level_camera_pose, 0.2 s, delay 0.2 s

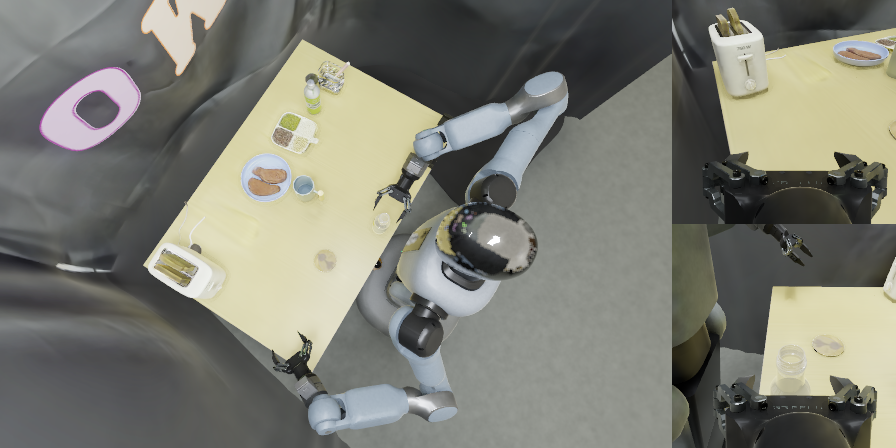R 164 1275 287, -43 58 -69, -85 0 52, 91. L -193 1303 -145, -50 59 63, 80 3 60, 103. Camera 1440, -1 98 20, 100 1 0
R541819322457558431415500552091 L452826214450559563580503560103

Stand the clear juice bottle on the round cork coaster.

R540819318458558430414500552035
